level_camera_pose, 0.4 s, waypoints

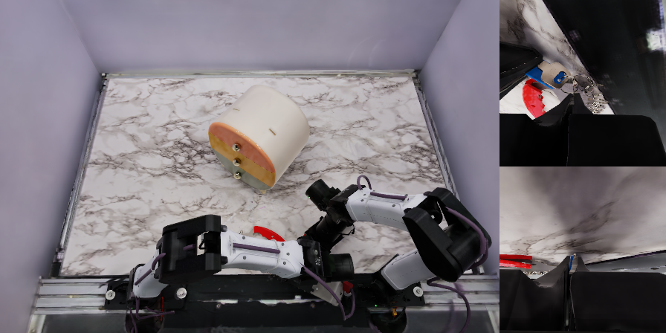R 145 955 259, -30 92 -25, 65 1 -76, 4. L 95 939 230, 5 98 18, -44 19 -88, 2. Camera 965, 0 87 49, 100 0 0
R536739315470592475565501424004 L524735307505598518456519412002

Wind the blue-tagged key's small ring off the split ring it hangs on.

R536738315469592475567502425000 L524735307506598518456518412000
